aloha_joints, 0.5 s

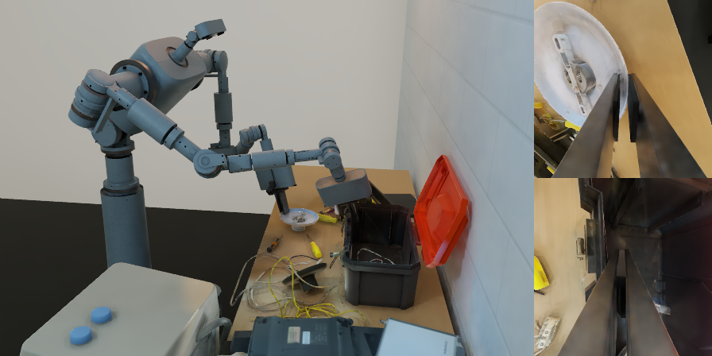R joints 12 92 58 -44 43 74 -83, 706 -30 140, 23 41 -88, 93 17 33, 0. L joints -139 -93 146 -114 12 103 57, 414 127 57, 32 -10 -94, -89 31 -33, 7. Camera 996 -1680 878, -32 88 -34, 94 34 0
[-2.421, -1.632, 2.557, -1.994, 0.206, 1.803, 0.988, 0.08, 0.215, 1.600, 1.014, -0.772, 0.748, 1.285, -1.444, 0.00]

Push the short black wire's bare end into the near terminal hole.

[-2.421, -1.632, 2.557, -1.994, 0.206, 1.803, 0.988, 0.00, 0.156, 1.556, 0.985, -0.921, 0.744, 1.330, -1.366, 0.00]
